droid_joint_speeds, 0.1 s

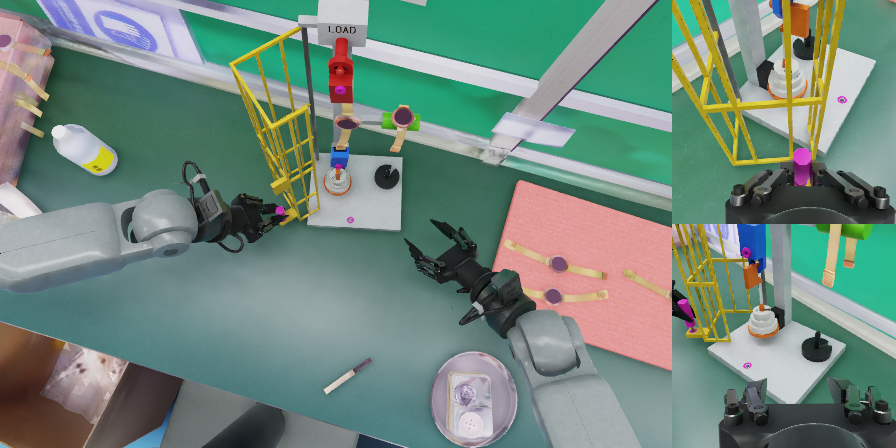R joints -3 15 -60 92 63 0 -26, 530 -237 116, 50 65 -57, 79 -61 0, 64. L joints 10 -45 49 -100 -66 40 -12, 504 37 65, 44 -46 -77, -72 -69 -1, 17. Camera 295 -137 997, 23 7 -97, 28 -96 0

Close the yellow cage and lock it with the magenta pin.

[0.00, 0.00, 0.00, 0.00, 0.00, 0.00, 0.00, 0.27, -0.11, -0.40, 0.22, 0.01, -0.47, -0.07, -0.74, 1.00]
